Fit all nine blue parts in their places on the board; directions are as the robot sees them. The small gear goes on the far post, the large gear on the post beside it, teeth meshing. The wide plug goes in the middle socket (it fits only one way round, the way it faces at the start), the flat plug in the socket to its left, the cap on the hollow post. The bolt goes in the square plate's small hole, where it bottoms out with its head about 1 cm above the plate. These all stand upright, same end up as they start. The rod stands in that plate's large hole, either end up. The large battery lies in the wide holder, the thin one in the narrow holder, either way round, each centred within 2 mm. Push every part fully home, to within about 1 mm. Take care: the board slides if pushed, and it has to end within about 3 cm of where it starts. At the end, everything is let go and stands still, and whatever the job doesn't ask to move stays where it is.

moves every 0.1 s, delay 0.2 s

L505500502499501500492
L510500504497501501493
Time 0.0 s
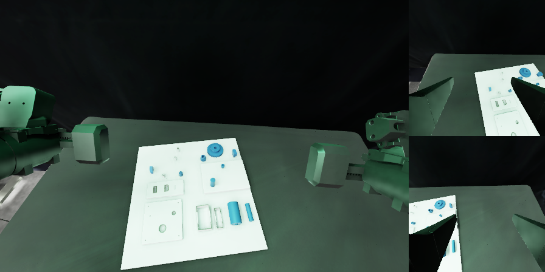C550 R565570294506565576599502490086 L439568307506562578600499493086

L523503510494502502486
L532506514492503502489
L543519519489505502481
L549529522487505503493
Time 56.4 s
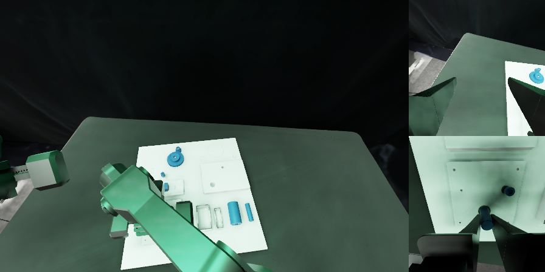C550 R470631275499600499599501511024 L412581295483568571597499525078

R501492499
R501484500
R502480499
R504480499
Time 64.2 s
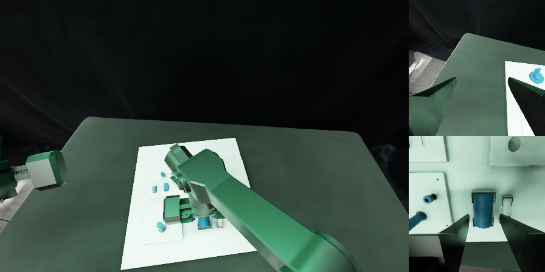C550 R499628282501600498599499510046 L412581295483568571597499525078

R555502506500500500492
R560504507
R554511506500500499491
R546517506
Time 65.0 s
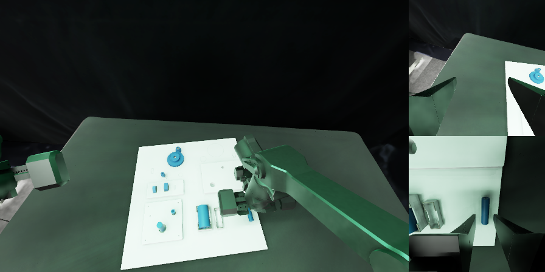C550 R532631286500600498600501510027 L412581295483568571597499525078

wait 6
R500502500
R501504500
R500508500
R500510500500499499500
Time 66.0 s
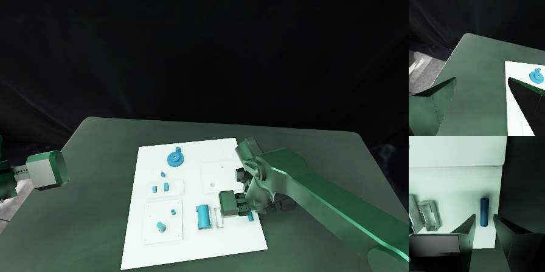C550 R533633286499600498600501510027 L412581295483568571597499525078

R499509499
R499506500
R500503500500500500479
R500501500500500500479
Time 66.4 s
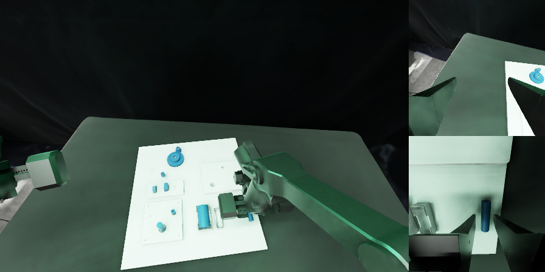C550 R533636286500600498599500511027 L412581295483568571597499525078

R501501499500500500493
hold
hold
hold
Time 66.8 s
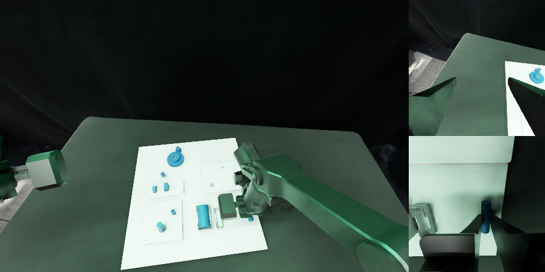C550 R533636286500600498599500511011 L412581295483568571597499525078

R498495499
R496489499
R483484498
R470482496
R459489493
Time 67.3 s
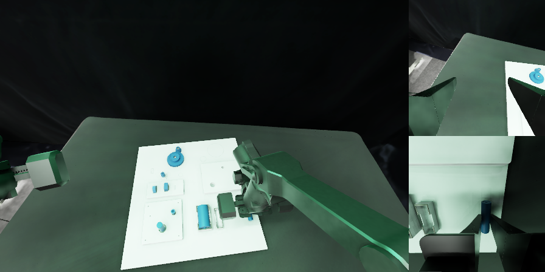C550 R531634285500600498599500511011 L412581295483568571597499525078

R455497493
R460503494500500501490
R468504496
R484504498
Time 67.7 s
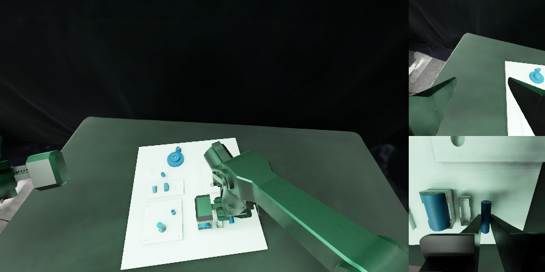C550 R516631282500600498599500511011 L412581295483568571597499525078

R494503500
hold
hold
hold
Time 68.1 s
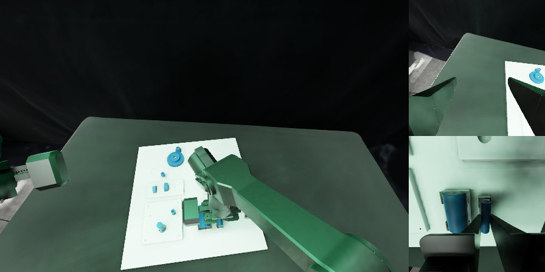C550 R510632282500600499599500511011 L412581295483568571597499525078

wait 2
R499499500
R498499500
R499501500
R499503500
R500504500
R500504500
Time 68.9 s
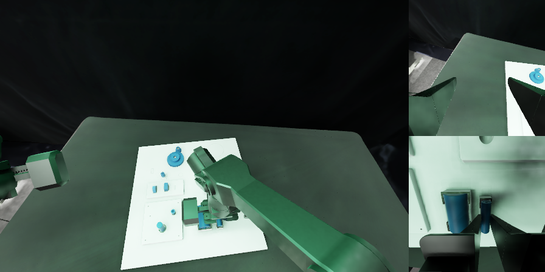C550 R510633282500600499599500511011 L412581295483568571597499525078

R500503501
R500502502
R500502501
R500503500
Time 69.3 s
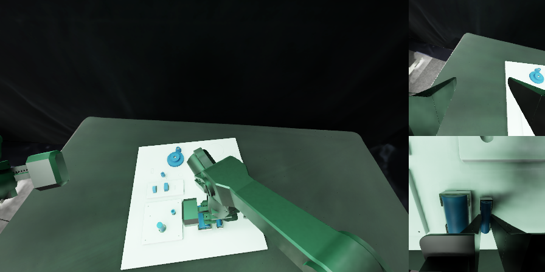C550 R510634282500600499599500511011 L412581295483568571597499525078

R500504499
R500504499
R500502500
R500500500
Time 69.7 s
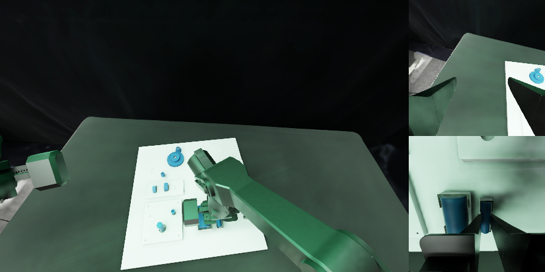C550 R510635282500600499599500511011 L412581295483568571597499525078

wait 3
R500501500500500500516
R500500500500500500516
R500500499500500500515
R501500500
R500494500
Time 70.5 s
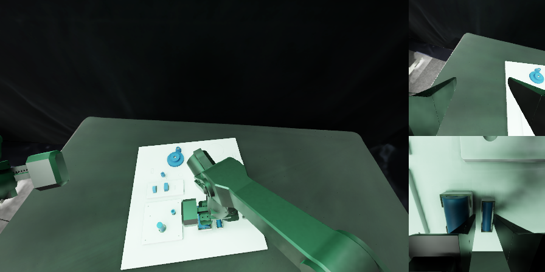C550 R509635282500600499599501511027 L412581295483568571597499525078

R500488500
R501477499
R502468498502500500500
R506460495511500501511
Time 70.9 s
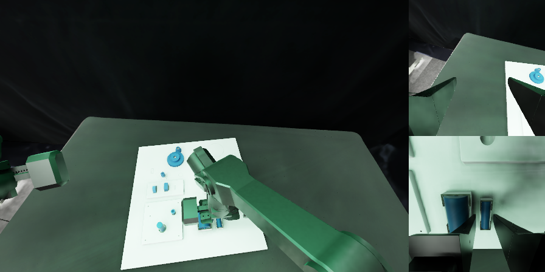C550 R509633282500600499599500511026 L412581295483568571597499525078

R511457491518500502511
R516461486524501503528
R519464483528501504520
R520473483529500504533
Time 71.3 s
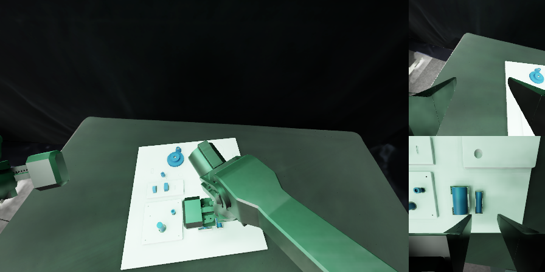C550 R513617279498599515599500512043 L412581295483568571597499525078

R519481483527500503519
R514492487520501502511
R509497491514501502500
R505499496506500501500
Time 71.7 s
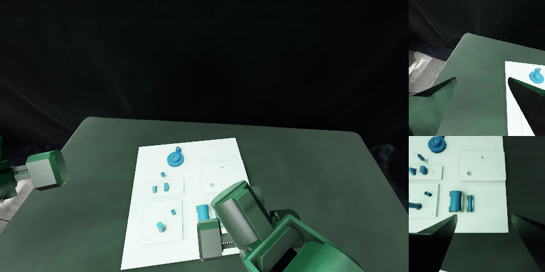C550 R519607274494588548599501512083 L412581295483568571597499525078

hold
hold
hold
hold
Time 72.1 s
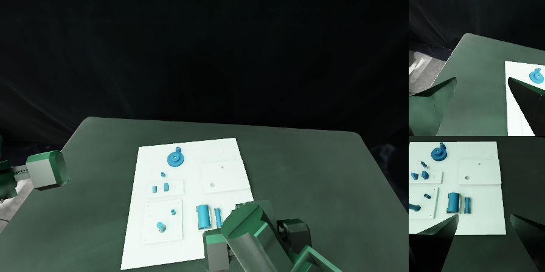C550 R522607271493581558599500511079 L412581295483568571597499525078

hold
hold
hold
hold
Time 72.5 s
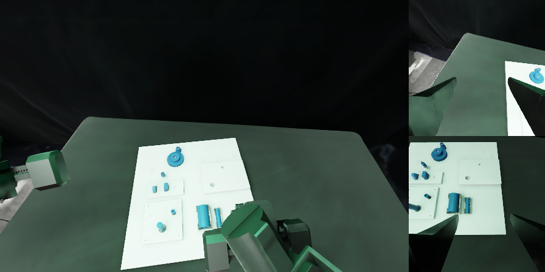C550 R522606271493581558599500511079 L412581295483568571597499525078

hold
hold
hold
hold
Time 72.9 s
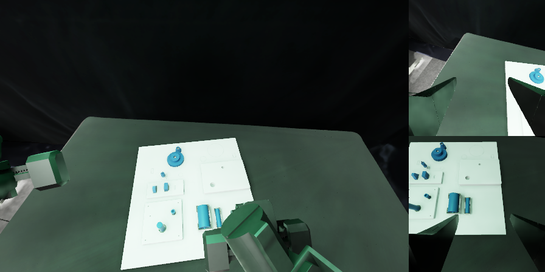C550 R522606271493581558599500511079 L412581295483568571597499525078

hold
hold
hold
hold
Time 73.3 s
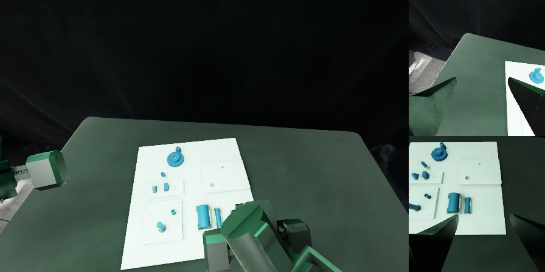C550 R522606271493581558599501511079 L412581295483568571597499525078

done
